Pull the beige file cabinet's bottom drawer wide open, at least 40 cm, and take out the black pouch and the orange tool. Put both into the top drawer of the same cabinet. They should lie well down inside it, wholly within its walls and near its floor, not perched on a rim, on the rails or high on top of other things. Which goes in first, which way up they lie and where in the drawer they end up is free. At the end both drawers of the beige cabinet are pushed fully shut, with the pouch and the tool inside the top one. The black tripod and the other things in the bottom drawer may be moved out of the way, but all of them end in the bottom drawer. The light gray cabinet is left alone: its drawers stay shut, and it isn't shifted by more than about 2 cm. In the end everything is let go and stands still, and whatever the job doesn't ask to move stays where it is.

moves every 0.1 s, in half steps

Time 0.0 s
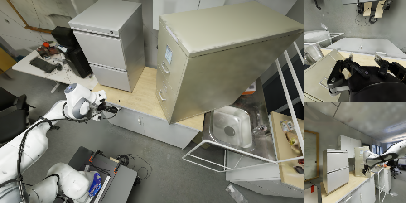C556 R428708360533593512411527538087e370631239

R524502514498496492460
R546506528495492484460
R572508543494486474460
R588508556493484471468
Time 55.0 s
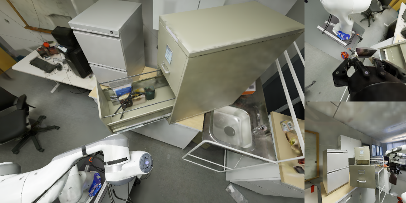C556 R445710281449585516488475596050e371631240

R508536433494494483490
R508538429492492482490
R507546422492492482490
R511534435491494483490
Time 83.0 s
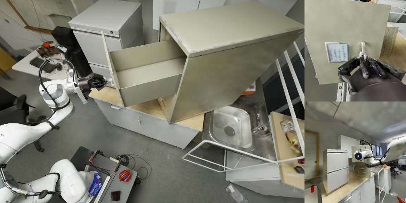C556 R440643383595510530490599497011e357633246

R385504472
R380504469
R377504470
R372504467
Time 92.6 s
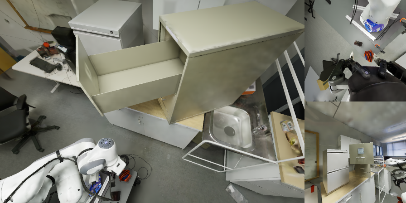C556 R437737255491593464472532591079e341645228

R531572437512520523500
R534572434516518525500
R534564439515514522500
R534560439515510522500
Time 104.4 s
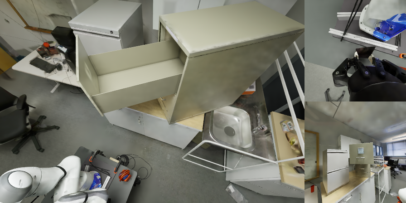C556 R413787216459591506514500599050e371632236

R500482500
R500464500
R504432509502506501490
R513402518504514500490
R528374536505524498490
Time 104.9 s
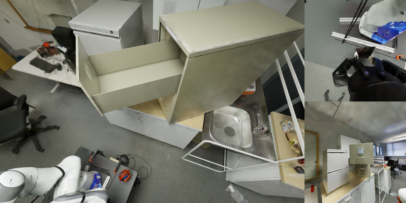C556 R413780217456590506514500599050e364633237

R537356557507532499490
R542346572508536498490
R541342578506536497490
R537342581506534497490
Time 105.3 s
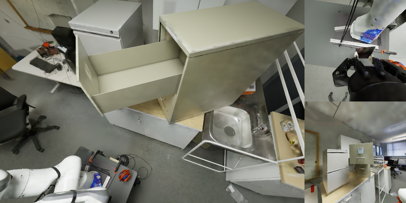C556 R418760225457589515529498596050e349638237

R536344582506532497490
R534344583508530498490
R533344585509526500490
R534344586509524500490
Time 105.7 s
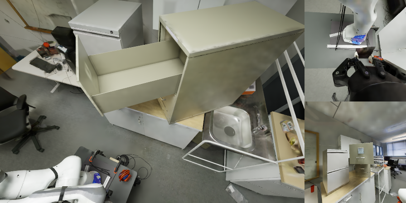C556 R423739236460589523541495591050e341642238

R535342589509522500490
R535342589511520501490
R533340589511518501490
R531340588511518501490
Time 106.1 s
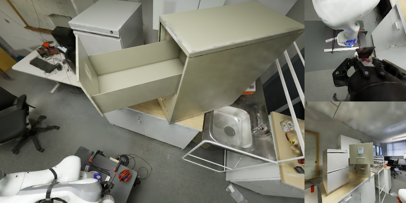C556 R428719247463588530549491587050e339643238

R529340587510518503490
R528338589511518504490
R526338588510520506490
R528338589509520508490
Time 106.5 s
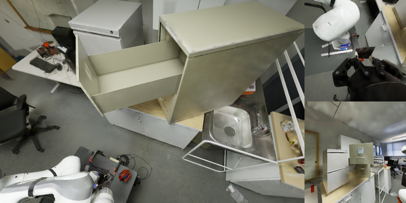C556 R432698258467587538557486581050e341642239

R528340589509518508490
R530340590509518509490
R532340591510516510490
R532340591510516510490
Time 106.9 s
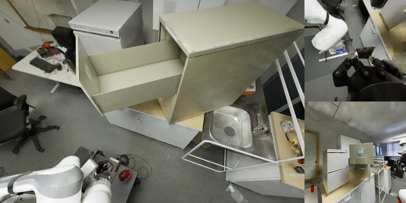C556 R436677269470584544564483575050e345639240

R532340591510516510490
R532338591511516509490
R531338593511514509490
R529338592514514508490
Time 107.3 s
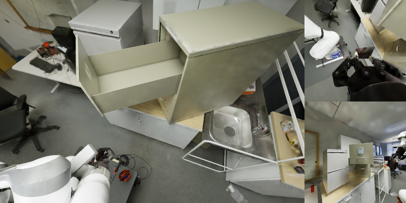C556 R440656281473581552571480567050e352636242

R529338592514512508490
R528340594514512508490
R525340594514512508490
R523342598513514510490
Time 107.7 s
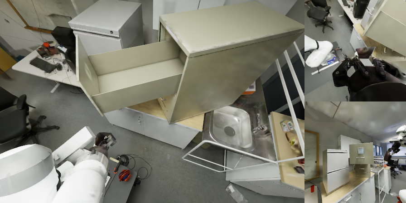C556 R445635293477577560577476560050e359633243

R522344600513514510490
R522348604510514510490
R521350606509514512490
R521356615507516516490
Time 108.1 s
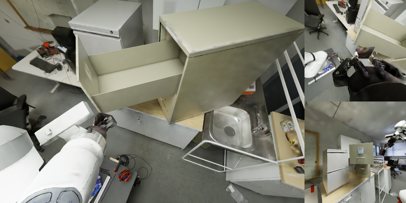C556 R448615306481572567583475550050e369630246

R521362622506518517490
R520372633505518519490
R519380641505518519490
R517402638505516516490
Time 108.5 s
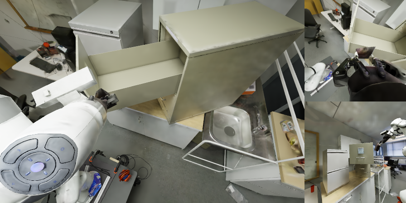C556 R451599322482569570589482541050e381629251

R513420629503512515490
R506434620504508514490
R503448589506506510490
R499460589505502507490
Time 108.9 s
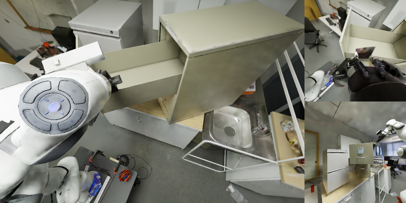C556 R453594336481568570592487537050e391629256

R493468595503498506490
R486472602503496506490
R483490608501492503490
R482506607498488499490
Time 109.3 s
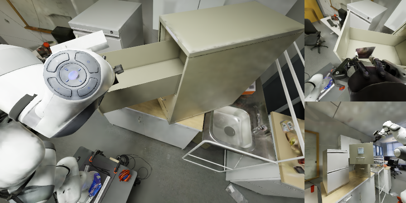C556 R451594348478569569591489540050e396630261

R481520604495484497490
R484512578497488496490
R484518574496488495490
R482528570495486493490
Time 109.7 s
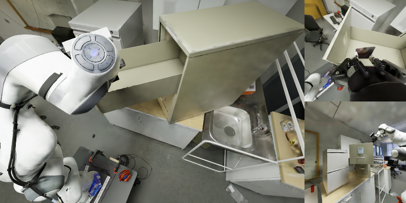C556 R449599358474572564588490547050e400631265

R476538576494482490490
R479528566496482491490
R477536565496482491490
R476544562492482489490e509508528
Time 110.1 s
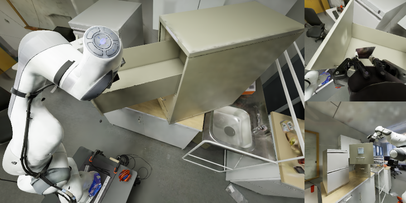C556 R447607366472577558584490554050e402632269

R473554565491480488490
R475538553495484493490
R473544552492486493490
R474552550490488494490
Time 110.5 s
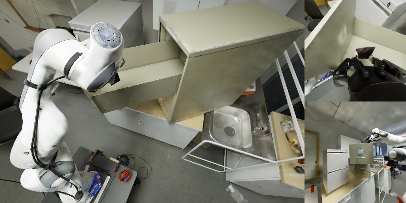C556 R445616373472582550580491560050e402633273

R473552549490488494490
R466560552487488495490
R464568551483488493490
R470552541489492496490
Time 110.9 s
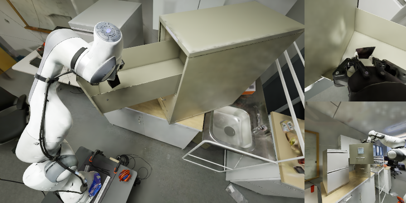C556 R441626378472587540577495564050e402634276

R470550538489492496490
R472546533488494498490
R473536528490496497490
R471534527492496498490
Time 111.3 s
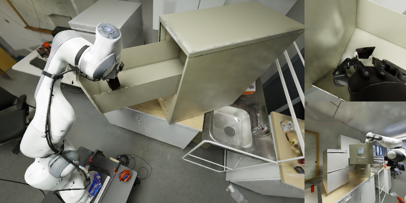C556 R439634381473591532575499566050e402634278

R473530524493498501490
R474526522493500501490
R478516520
R478512520
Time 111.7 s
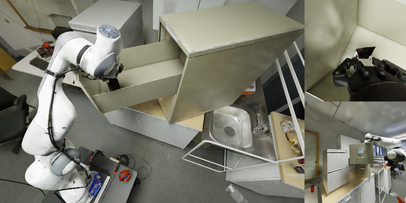C556 R438639382474593527574501567050e402635279

R479510518499500502490
R477512517
R478512515497500501490
R476510514
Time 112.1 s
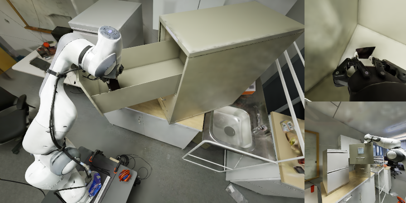C556 R437642382473593525574503567050e401635280

R476510514
R478504515
R479500513
R480496512502502501527
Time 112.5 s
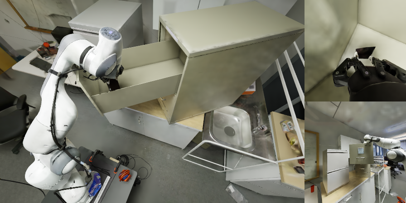C556 R437644383473593524574504568050e401634280

R479492509502502501527
R479492509502502501527
R479492509502502501520
R482494508502502501511
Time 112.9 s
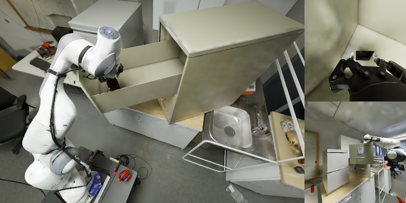C556 R436643384473593524574504567077e401634280

R488496505
R495500502
hold
hold
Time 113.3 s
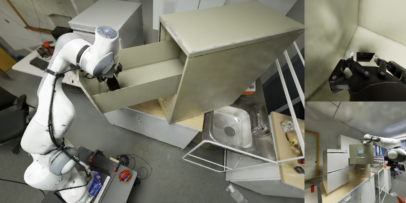C556 R434643384473593525574503567077e400634279

hold
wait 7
R510484490502502501500
R520470481503504502500
R526450471509512508500
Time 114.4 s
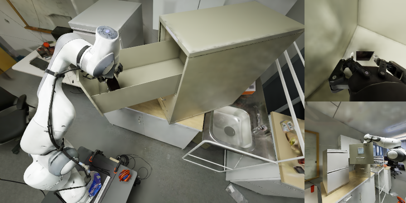C556 R436641383474593527576503565077e400634278

R527436465511520513500
R524424456514526524500
R520418452516530529500
R520414440518528533500
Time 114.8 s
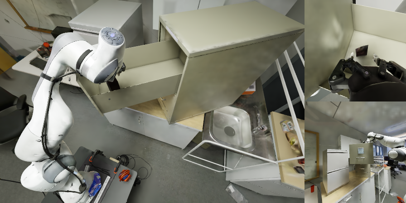C556 R441630378468586540584506555077e400633274

R519412433520526534500
R521414413526518531500
R524420396533510528500
R522440391534502517500
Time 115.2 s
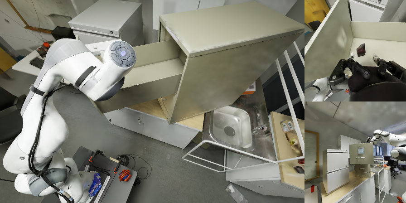C556 R446615367462573557588511546077e398631267

R517460392534492505500
R509478406531488499500
R504498411530484492500
R504510411530480487500
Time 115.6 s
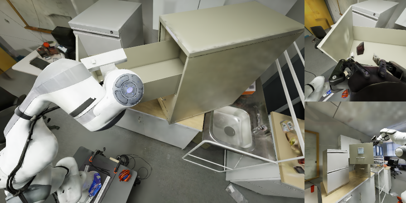C556 R451609353462563568588502548077e392629258

R502516423524480486500
R500530422521480482500
R500542422519480479500
R497542432516482479500
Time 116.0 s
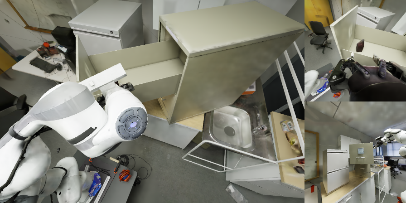C556 R454612341463558573584488553077e386629253

R496556434512482479500
R495568435507484479500
R498580435503484479500
R499590436498486478510
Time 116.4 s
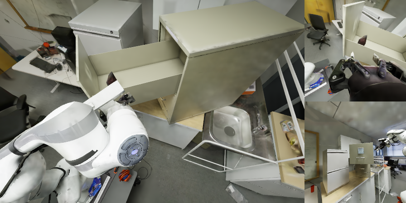C556 R455620332464557574580478556079e380629250

R500594438496488479510
R500596443493490480508
R500574459493492484500
R501574462490494485500
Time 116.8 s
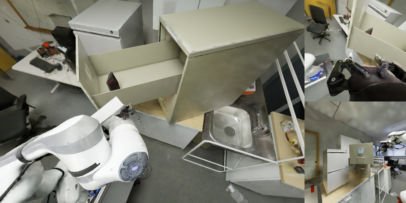C556 R456631324465561571576474559087e375629247

R502580460488494484500
R505592455486494483500
R503574463487494486500
R501576462487494486500
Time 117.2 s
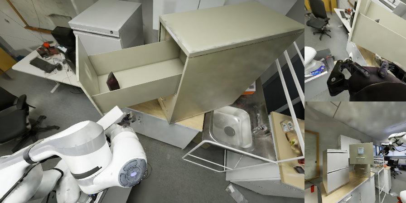C556 R457642319467565568575474561087e371630246

R503580458487494486500
R503590454485494485500
R503572463486494488500
R503574463486494488500
